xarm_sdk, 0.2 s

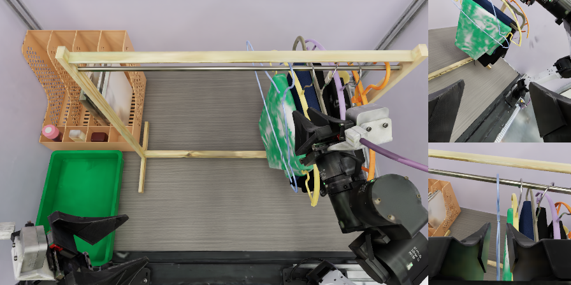R 310 -157 536, 97 25 4, 25 -97 1, 24. L 103 149 481, 61 -79 4, -72 -54 43, 89. Camera 85 3 970, 37 0 -93, 0 -100 0
right.set_servo_cartesian([309.5, -156.5, 536.3, 7.3, -87.6, -172.7])
right.set_gripper_position(226)
left.set_servo_cartesian([102.6, 148.5, 481.2, 85.2, -64.4, 42.3])
left.set_gripper_position(850)

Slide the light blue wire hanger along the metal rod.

right.set_servo_cartesian([344.4, -145.4, 526.5, 8.6, -87.9, -173.9])
right.set_gripper_position(215)
left.set_servo_cartesian([102.6, 148.5, 481.3, 85.2, -64.4, 42.3])
